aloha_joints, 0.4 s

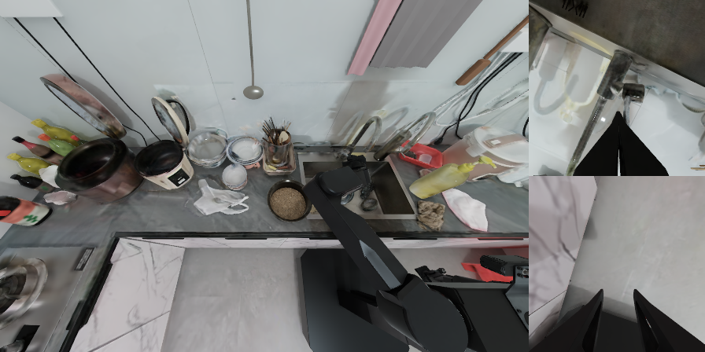R joints 1 24 -13 -4 -59 6 5, 147 -530 -519, 12 -31 -94, -94 -34 0, 43. L joints 96 -31 -113 97 -27 -38 -37, 716 113 107, 93 -17 -33, 1 90 -44, 0. Torso joints 140. Base. Camera 218 569 756, 50 1 -87, 0 -100 -1
[1.678, -0.533, -1.964, 1.686, -0.468, -0.657, -0.643, 0.00, 0.023, 0.416, -0.234, -0.076, -1.028, 0.099, 0.085, 0.43, 0.140, 0.000, 0.000, 0.000]

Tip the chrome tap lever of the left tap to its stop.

[1.669, -0.544, -1.963, 1.683, -0.466, -0.658, -0.652, 0.00, 0.023, 0.416, -0.234, -0.076, -1.028, 0.099, 0.085, 0.44, 0.140, 0.000, 0.000, 0.000]
